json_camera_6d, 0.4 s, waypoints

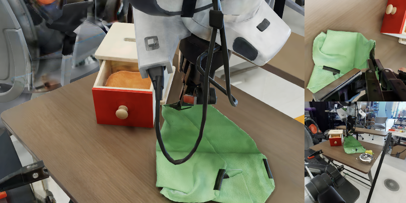R 56 -7 648, -14 57 81, -11 -82 56, 8. Camera 527, 0 -80 -59
{"arm": {"position": [0.056, -0.007, 0.648], "rotation": [-0.985, 0.012, -0.173, -0.108, -0.823, 0.558], "gripper": 0.008}}

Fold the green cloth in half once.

{"arm": {"position": [0.050, 0.051, 0.617], "rotation": [-0.992, -0.033, -0.119, -0.031, -0.867, 0.496], "gripper": 0.000}}
